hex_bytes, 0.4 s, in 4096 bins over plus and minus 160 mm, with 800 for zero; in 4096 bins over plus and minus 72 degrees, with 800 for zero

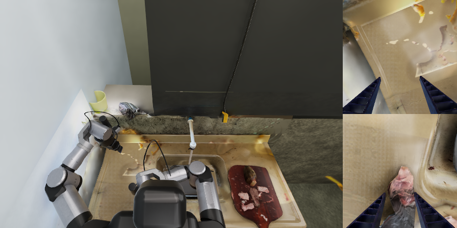R -113 1099 346, -3 99 17, 98 0 21, 54. L -341 954 591, 7 97 23, 95 1 -32, 76. Camera 1123, 1 72 69, 100 -2 0

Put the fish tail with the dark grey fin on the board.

83786B5D28068028018F8800800800800800800448
